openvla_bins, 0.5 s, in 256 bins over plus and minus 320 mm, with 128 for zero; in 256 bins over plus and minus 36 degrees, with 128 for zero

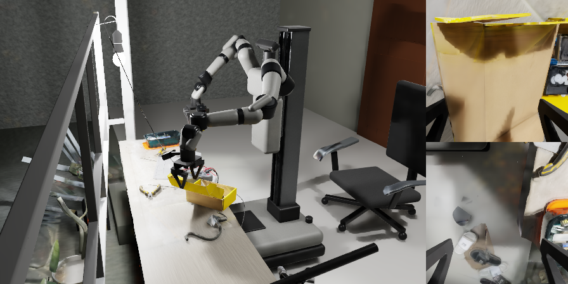R -94 -122 2307, 2 94 33, -94 13 -32, 89. L -94 149 1546, 1 94 35, 50 -30 81, 89. Camera 816, 0 -94 -34

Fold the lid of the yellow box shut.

128 128 128 128 128 128 252 129 132 130 128 128 127 255
